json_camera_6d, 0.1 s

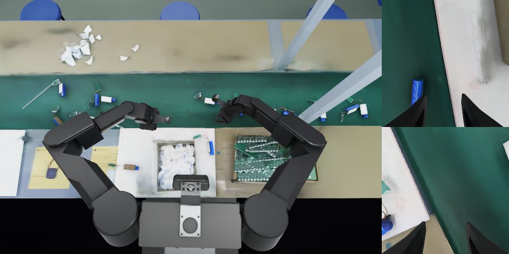R 135 -45 1169, -49 33 81, 44 -71 55, 45. L -169 -17 1126, 18 24 95, -15 97 -21, 39. Camera 1164, 0 -30 -95
{"right": {"position": [0.135, -0.045, 1.169], "rotation": [-0.751, -0.628, -0.203, 0.442, -0.707, 0.552], "gripper": 0.045}, "left": {"position": [-0.169, -0.017, 1.126], "rotation": [0.972, 0.104, -0.210, -0.149, 0.966, -0.211], "gripper": 0.039}}

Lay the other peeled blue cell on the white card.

{"right": {"position": [0.153, -0.111, 1.191], "rotation": [-0.821, -0.462, -0.335, 0.302, -0.850, 0.431], "gripper": 0.046}, "left": {"position": [-0.195, -0.060, 1.167], "rotation": [0.971, 0.197, -0.131, -0.224, 0.945, -0.238], "gripper": 0.044}}
